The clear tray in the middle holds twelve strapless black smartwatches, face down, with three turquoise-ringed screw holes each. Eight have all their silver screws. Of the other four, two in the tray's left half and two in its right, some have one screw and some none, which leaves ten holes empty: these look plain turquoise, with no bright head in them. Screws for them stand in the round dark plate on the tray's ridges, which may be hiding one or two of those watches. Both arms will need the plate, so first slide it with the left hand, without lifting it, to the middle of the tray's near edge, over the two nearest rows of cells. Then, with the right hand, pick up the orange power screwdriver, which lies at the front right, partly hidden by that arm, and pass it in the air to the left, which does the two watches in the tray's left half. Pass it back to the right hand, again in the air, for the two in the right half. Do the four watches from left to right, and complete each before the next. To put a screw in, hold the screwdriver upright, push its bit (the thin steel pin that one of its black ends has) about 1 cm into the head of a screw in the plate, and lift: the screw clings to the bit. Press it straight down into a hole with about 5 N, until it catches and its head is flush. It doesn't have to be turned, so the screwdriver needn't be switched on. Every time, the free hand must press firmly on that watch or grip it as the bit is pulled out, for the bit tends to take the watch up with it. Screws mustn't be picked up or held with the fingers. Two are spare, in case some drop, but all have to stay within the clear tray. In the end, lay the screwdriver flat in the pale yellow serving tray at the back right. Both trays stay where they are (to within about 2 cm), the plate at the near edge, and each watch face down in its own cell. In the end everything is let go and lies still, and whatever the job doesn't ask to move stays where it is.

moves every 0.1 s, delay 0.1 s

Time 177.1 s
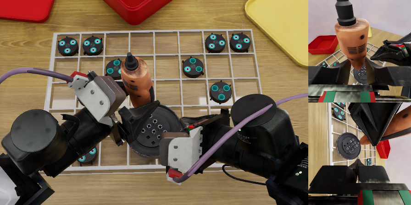C565 R507654313424546546501431572000 L496637319576499565565503424044

R508503495505499498500 L508488504502501497490
R508502494505499499500 L508490503502501498490
R508503494504499499500 L508490503502501498490
R506502495504499499500 L508490503502501498490
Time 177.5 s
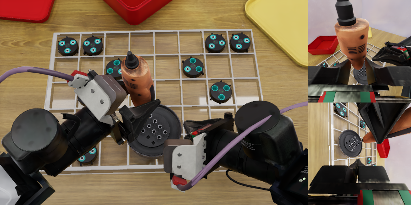C565 R509655311425547546500429571000 L496637319576498565565503424044

R504500497503499499500 L508490503502501498490
R502500498 L508490503502501498490
R502500498 L507491502
R502500498 L504494501
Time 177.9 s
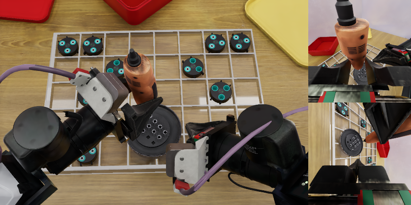C565 R510656311425547547499429570000 L498635320576497565565503424044

R502500498 L501498500
R502500499
hold
hold
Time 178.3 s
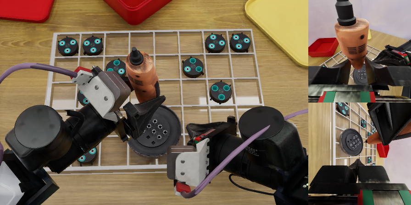C565 R510656310425547547498428569000 L498635320576496565565503424044

hold
hold
L500500500
L500501500
L500505500499500500490
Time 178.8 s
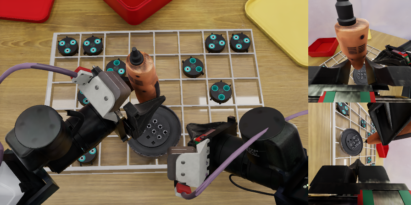C565 R510656310425546547498427569000 L498635320576497565565503424044

L500507501498500501490
L500511501498500502490
L500513501497500502490
L500515501497500503490
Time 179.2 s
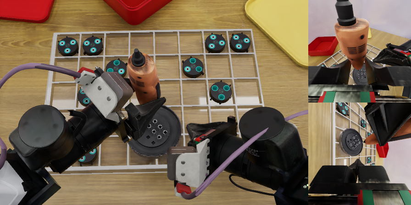C565 R510656310425546547498427569000 L499637320576499565565503424044

L500514500497500503490
L500514500497500503490
L499516500496500503490
L498521498495500505490
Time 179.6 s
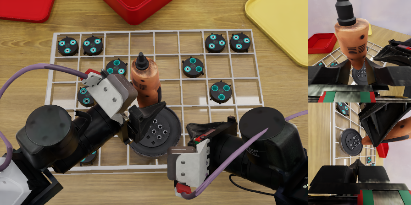C565 R510656310425546547498427569000 L499641321576503565565502424044

L495526495493500506490
L493531494492500508490
L492536492490500509490
L492534492491500508490
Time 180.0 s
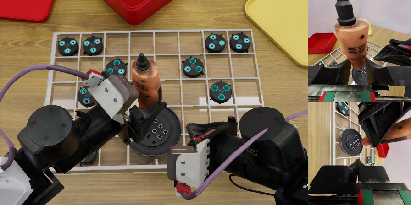C565 R510656310425546547498427569000 L499642321576503565565502424044

L493531493492500507490
L494521495494500505490
L496511496496500503490
L497504497498500502490
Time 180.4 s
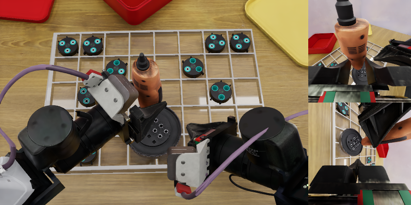C565 R510656310425546547498427569000 L499642321576502565565502424044

L498496498500500500490
L498491498501500499490
L497487498502500498490
L498480496503501497490
L500475493505503496490
L504471485506511496490
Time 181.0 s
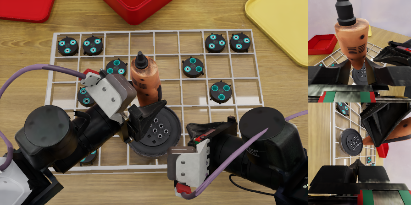C565 R510656310425546547498427569000 L499639321576500565565503424044

L508471477508518496490
R502500501500502500500 L499479480508524500490
R503500502500503500500 L488489486508528504490
R504500507500509500500 L473498497507528507490
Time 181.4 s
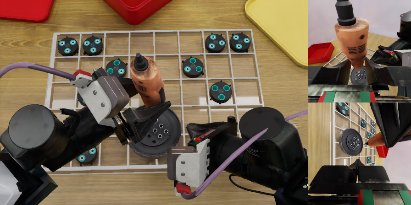C565 R510656310425546547498427569000 L500631317585492553553506416044

R504499512499514500500 L469505499506529509490
R489494513499516501500 L476507494505530509490
R472489513499515502500 L482509491503530509490
R460482514500514504500 L484515490501528509490
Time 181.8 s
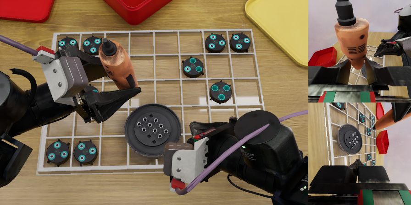C565 R511657312431548553502428569000 L489629322593493536537516408044

R454481516501514505500 L483515493499524508490
R455486515501516505500 L481514498498520507490
R454493513500516503500 L479513501497517506490
R465494511500514503500 L484513499496513505490
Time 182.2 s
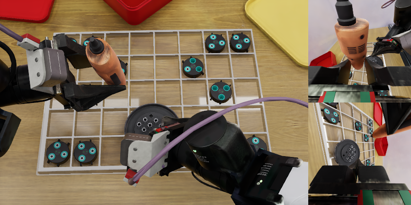C565 R497655314435548559508427568000 L484630324599496517517524404044

R465493513500516504500 L483516500493510504490
R465495514500518504500 L483519502491508504490
R457499514500520503500 L479520507489506503490
R468501509499516502500 L482519505489504503490
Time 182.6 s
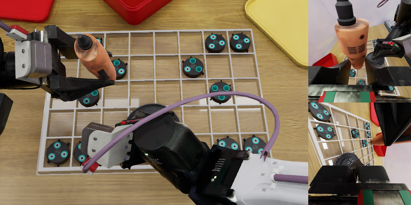C565 R485654318442547567517427566000 L480630327600499508508528404044

R473507509499516501500 L483523503486503502490
R478509510499515500500 L484525501485502502490
R473511510499514500500 L483527503484501501490
R475512507499512500500 L483526503484500501490
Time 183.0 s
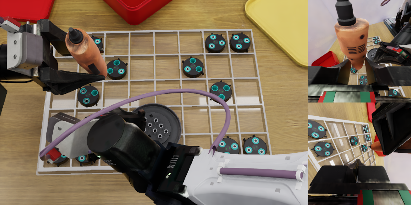C565 R475656321449546573525427563000 L475633330600500507506526404044

R483509504499510500500 L487523501485500501490
R486506504500509501500 L490518499487500500490
R488504503500507501500 L491515498487500500490
R487504503500506501500 L491515498487500500490
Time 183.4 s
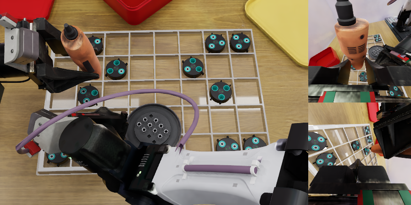C565 R469659323455546576529427562000 L473637333600501508507522403044

R488504502500505500500 L491514497487500500490
R488504501500504500500 L492513497488500500490
R489504501500504500500 L492514497487500500490
R489505500499504500500 L492515497487500500490
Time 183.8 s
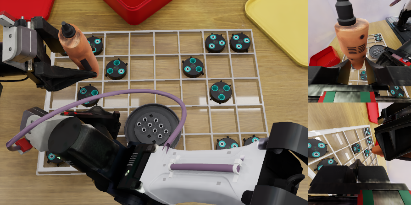C565 R466660324456546577531427561000 L471637334600501509508522403044

R491504500499503500500 L492515497487500500490
R493502500499503500500 L493514495488501500490
R496501500 L494514494487501500490
R496501500 L495513493488501499490
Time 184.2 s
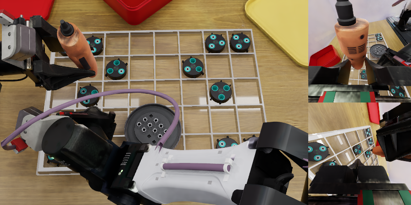C565 R465661324457546578532427561000 L471638335600502509509521403044

R496501499 L495512493488501499490
R496501499 L495512493488501499490
R497501499 L496510493489501500490
L498508493490501500490
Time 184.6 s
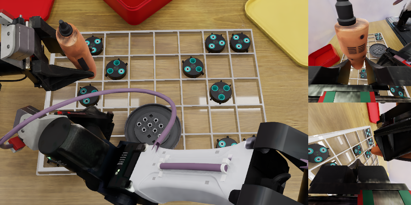C565 R464661324458546578532427561000 L470639335600502509509518402044

L500507493492501500490
L500503495496500500490
L500500497
L500499498
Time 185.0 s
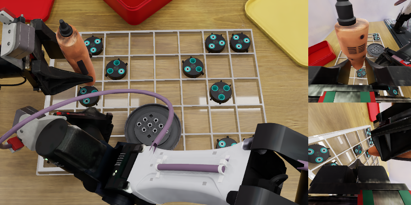C565 R464661324459547578533427560000 L469641334600503508508510401044

L500499498
L500498498
L500498499
L500498499
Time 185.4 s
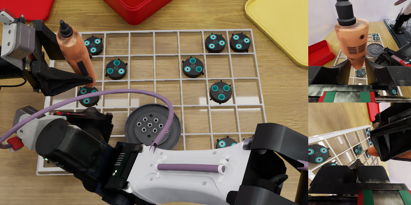C565 R464661324459547578533427560000 L469641334600503508508509401044

hold
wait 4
R493499502501492501500 L500499502
R487498504501484501500 L501499503
R484497509501477501500 L501500503
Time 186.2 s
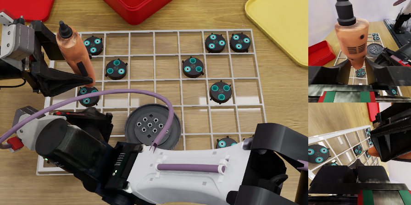C565 R463661324457546578532427561000 L469641333600503508508510401044

R484499512501473500500 L501500503
R494503519501479499500 L501500503
R498505520501485499500 L501500503
R499506515501490500500 L501500503
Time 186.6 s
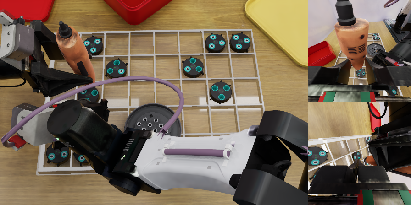C565 R459660328444546569522427565000 L469641333600503508508511401044

R499509510500493499500 L501501503
R499508505500494499500 L501503503498500500490
R499504504500495500500 L501505503497500500490
R499500503501496501500 L501510503495500500490
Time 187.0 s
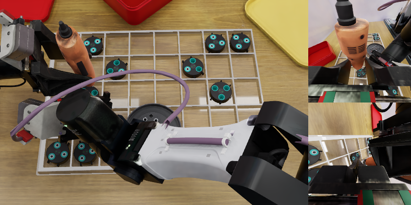C565 R460662331442547567518427566000 L469641333600503508508511401044

R499498503501497501500 L501516503493500500490
R500501503 L501519503492500500490
R501503503 L501519503492500500490
R502509502500498499500 L501517503493500500490
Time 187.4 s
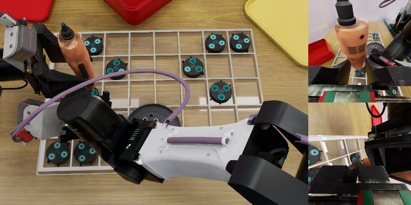C565 R459662331441546566517427566000 L469644334600503508508507401044

R503515501499498498500 L501517502493500500490
R505521500498498496500 L501517502492500500490
R506523499497499496500 L501517501492500500490
R510527497496499494500 L501518498490499500490
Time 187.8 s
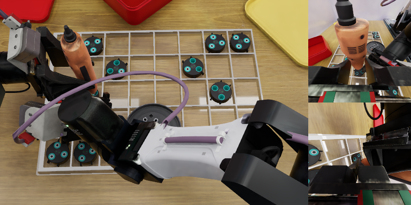C565 R459665331441548565515427567000 L469647334600503508508503400044

R513531494495499492500 L500521496488499500490
R517537492494499491500 L500523493487498500490
R522544489492499488500 L499525492485498500490
R524549488491499487500 L499525490485498500490
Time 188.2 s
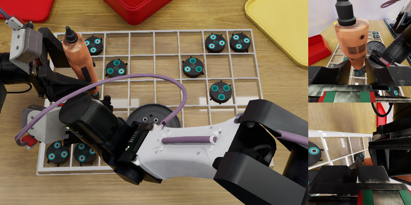C565 R459668331442549565514428568000 L469649334600504508508502400044

R526554487491499486500 L499526489484498500490
R527553487490499486500 L500526489485498500490
R527553486490499485500 L500526489485499500490
R529552485489499484500 L500520491487499500490
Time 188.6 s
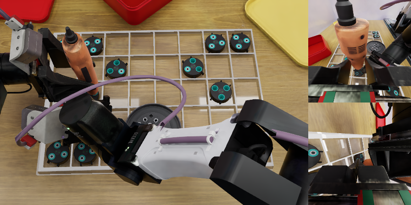C565 R459668331441548565515427567000 L469649334600503508508503400044

R529552485489499484500 L500515493489500500490
R529552485489499484500 L500508497493500500490
R529552485489499484500 L500500500497500500490
R529552485489499484500 L500495501499500500490
R529552485489499484500 L500490501500500500490
R529552485489499484500 L500485501502500500490
R529553485489499484500 L500480501504500500490
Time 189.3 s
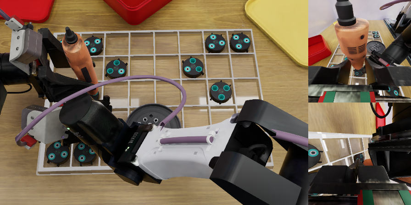C565 R459668331441548565515427567000 L469648334600503508508503400044

R529552485489499484500 L500475500507500500490
R529552485489499484500 L500475499507500500490
R529552485489499484500 L500477499506500500490
R529552485489499484500 L500481499505500500490
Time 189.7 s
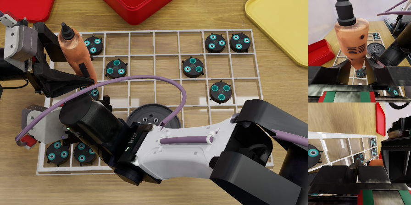C565 R459668331441548565515427567000 L469642334600503509508511401044

R529552485489499484500 L500487499
R529552485489499484500 L500489499502500500490
R529552485489499484500 L500489499502500500490
R529552485489499484500 L500488499502500500490
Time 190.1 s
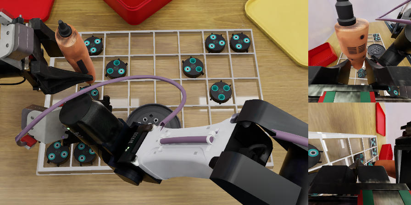C565 R459668331441548565515427567000 L469639334600502509508514401044

R529552485489499484500 L500486499503500500490
R529552485489499484500 L500488499
R529552485489499484500 L500491499
R529552485489499484500 L500494500
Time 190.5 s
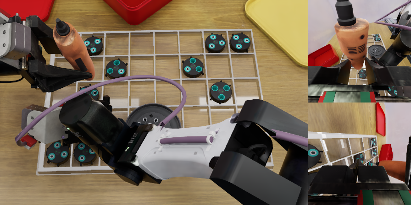C565 R459668331441548565515427567000 L469636333600502509508518402044

R529552485489499484500 L500496500
R529552485489499484500 L500496500
R529552485489499484500 L500496500
R529552485489499484500 L500496500
R529552485489499484500 L500497501
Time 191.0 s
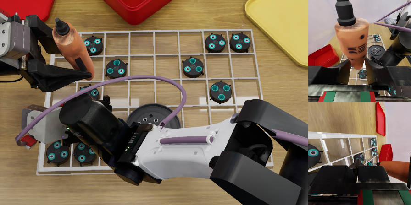C565 R459668331441548565515427567000 L469636333600502509508517402044

R529552485489499484500 L500498501
R529552485489499484500 L500498501
R529552485489499484500
R529552485489499484500
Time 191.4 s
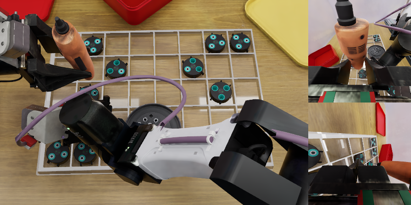C565 R459668331441548565515427567000 L469636333600502509508517402044

R529552485489499484500
R529552485489499484500
R529552485489499484500
R523539489492499488500
R517525493495499492500
R515521494495499493500
R510509497497499496500
R505497500499499499500
R505494500
R505492499
R506486498
R507480497
R503468489499495501500
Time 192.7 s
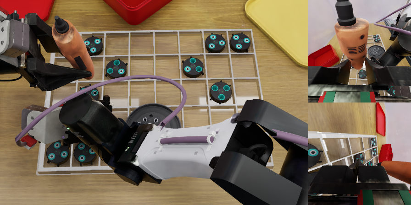C565 R459668331441548565514427567000 L470635333600502509508517402044

R497457481499491503500
R495460482499490504500
R510464483498486503500 L500499501
R524472482497481501500 L500498502501500500490
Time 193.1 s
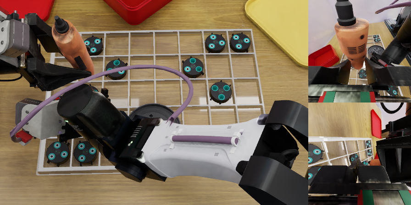C565 R458658330437546563514428567000 L470635333600502509508517402044

R527482484496483499500 L500498502
R533481490497481501500 L499494506502496499490
R536483493497480503500 L499491510503493499490
R538491490497479502500 L498490513504492498490
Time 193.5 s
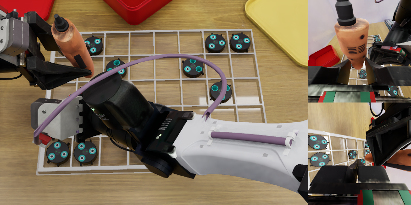C565 R465652326428547552506430571000 L470634334600502509509518402044

R540494489497477503500 L503495504501490498490
R537496486497475504500 L507501495498490497490
R536501483496474504500 L510506489496489496490
R538502483496474505500 L513507485495487495490
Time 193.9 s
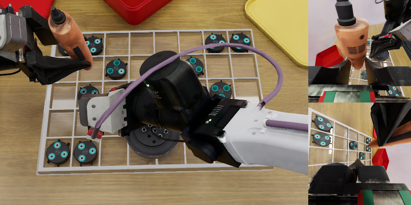C565 R479651327421547539496433574000 L469632335599500517517519403044

R538502482496473505500 L515503487495483494490
R538503480496474504500 L514499490497481494490
R539506480496475504500 L513495492498480494490
R540508478496476504500 L512496493499479494490
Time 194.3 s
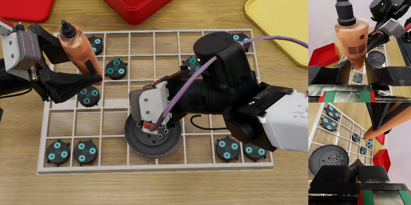C565 R492652328414544524487434574000 L474632329596497528528513405044

R541512477495477504500 L511498493498479494490
R541514482494481504500 L510499493498478494490
R539514486494485505500 L508498496498477493490
R538516491493489505500 L506499498497475493490
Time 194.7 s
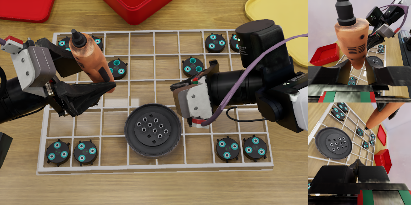C565 R505654329410543513479434572000 L480630325591493541542511410044

R529514493493491504500 L505502498495472494490
R520510494493493504500 L505504498495469494490
R508501490495493505500 L506508497495475497490
R501498487496494505500 L505513498496482499490
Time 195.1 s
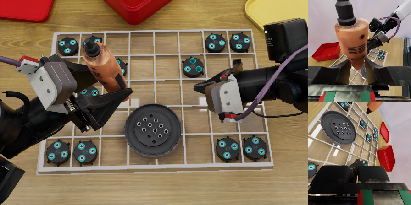C565 R515659331410542509477436573000 L487628320582490557557506418044

R499499486495494504500 L502516500497487501490
R499499487495495504500 L502514498498491501490
R499499487495496503500 L503512497499494501490
R499499488494497503500 L504512496500497502490
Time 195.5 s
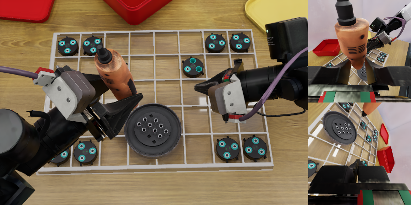C565 R515659331409541507476435572000 L490630318576492565565502424044

R500499489495497503500 L503511496
R500499492496498502500 L504511495500499502490
R500499495 L505510494
R500499498 L505509494501501502490
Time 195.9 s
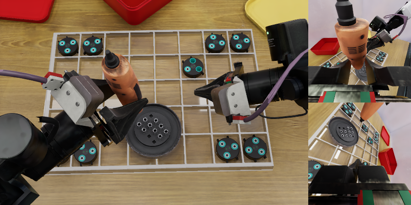C565 R515658328408539503476437574000 L491632317576494565565501424044

L505509494
L503507496
L501506497
L500504498
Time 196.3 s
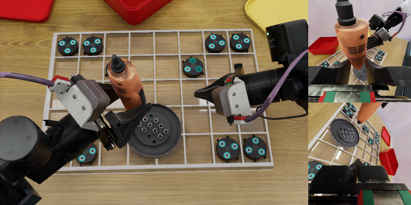C565 R515658327408539502476438575000 L493633316577496564564501423044

L499503498
L499503498
L499503498
L499502498
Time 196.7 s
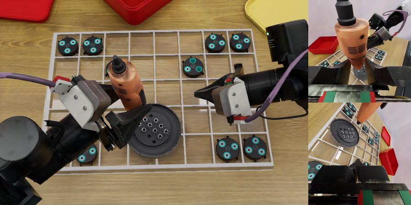C565 R515658327408539502476438575000 L493634316576497564564501424044

L499497499503499499490
L500491501504500498490
L500490501503500497490
L500493501502500498490
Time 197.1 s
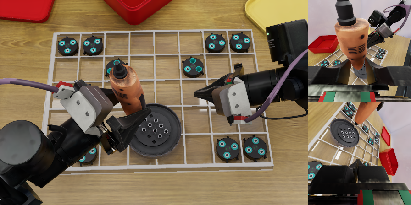C565 R515658327408539502476438575000 L493636315576497565565503424044

L500496500
hold
hold
hold
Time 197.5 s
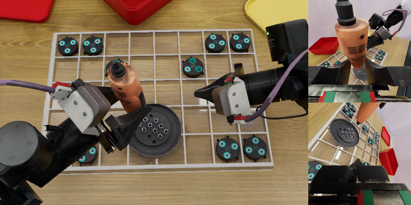C565 R515658327408539502476438575000 L493634315576494565565503424044

L500501500
L501502500
L501506501498500500490
L501509501497500501490
L502514501496500502490
L502518502495500503490
L502519502495500503490
L502518501495500503490
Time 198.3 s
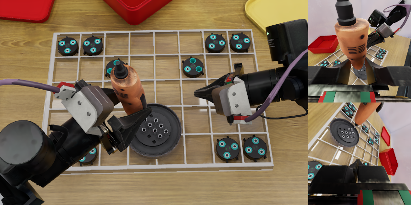C565 R515658328408539502476438575000 L493638316576499565565503424044

L501516501495500503490
L501516501495500503490
L500520500494500504490
L499526498492500505490
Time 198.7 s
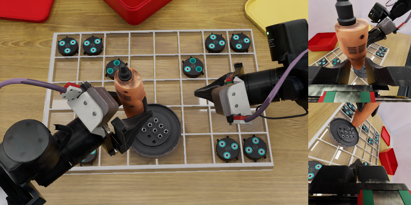C565 R515658328408539503476438574000 L493641316576502565565503424044

L496529496491500506490
L494533494490500507490
L494534493490500507490
L494534493490500507490
